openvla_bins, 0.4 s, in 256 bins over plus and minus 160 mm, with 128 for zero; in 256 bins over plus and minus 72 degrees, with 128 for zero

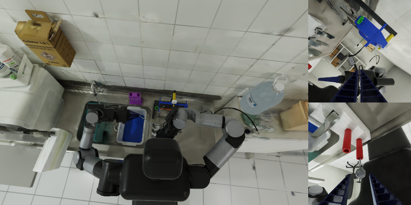R 26 285 995, -40 69 61, 73 64 -25, 38. L -100 83 1004, 96 0 30, 13 -89 -44, 7. Camera 1326, 1 -37 -93

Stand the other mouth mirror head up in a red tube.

128 128 128 128 128 128 94 100 139 107 96 151 112 0
